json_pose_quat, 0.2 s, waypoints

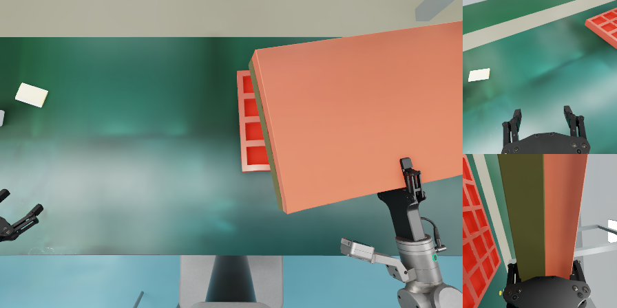R 329 -308 244, 98 22 4, -1 -12 99, 60. L 251 436 198, 74 -30 -60, -38 -93 0, 72. Camera 293 -3 735, 11 0 -99, 1 -100 0
{"right": {"position": [0.329, -0.308, 0.244], "rotation": [0.418, 0.463, 0.515, 0.587], "gripper": 0.060}, "left": {"position": [0.251, 0.436, 0.198], "rotation": [0.086, 0.877, -0.172, 0.440], "gripper": 0.072}}

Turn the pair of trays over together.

{"right": {"position": [0.324, -0.303, 0.249], "rotation": [0.480, 0.418, 0.532, 0.558], "gripper": 0.019}}
